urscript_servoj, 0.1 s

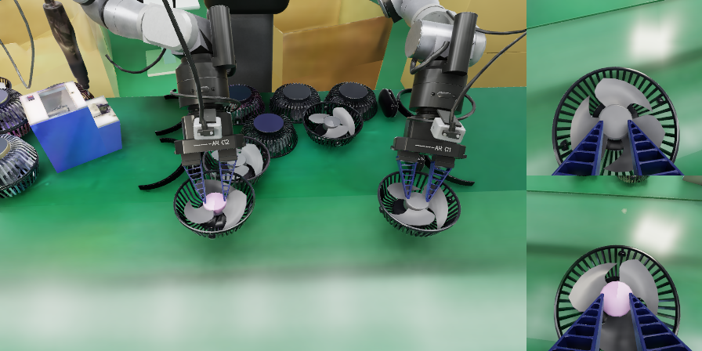R joints -48 -24 46 -86 -10 66 -37, 545 -66 96, 71 9 -70, 12 -99 0, 33. L joints -25 35 -2 -81 43 51 102, 548 307 83, 69 -19 -70, -26 -97 1, 31. Camera 983 5 610, -69 3 -72, 4 100 0
servoj([-0.8440, -0.4265, 0.7963, -1.5020, -0.1811, 1.1439, -0.6417]) # right
rq_move(173) # right
servoj([-0.4312, 0.6137, -0.0417, -1.4133, 0.7488, 0.8981, 1.7720]) # left
rq_move(178) # left

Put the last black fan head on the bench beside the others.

servoj([-0.8605, -0.4631, 0.8034, -1.6017, -0.2623, 1.1654, -0.7214]) # right
rq_move(204) # right
servoj([-0.3470, 0.6114, -0.0344, -1.5548, 0.7070, 0.9310, 1.7103]) # left
rq_move(204) # left
